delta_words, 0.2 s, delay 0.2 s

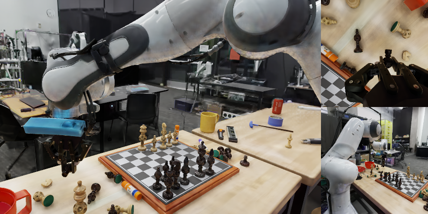R -251 346 576, 0 100 -1, -100 0 3, 27. Camera 412, 1 24 97, 100 -6 0

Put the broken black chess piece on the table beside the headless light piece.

R left 35 down 14 near 21 tipaway 1 ccw 14 close 27
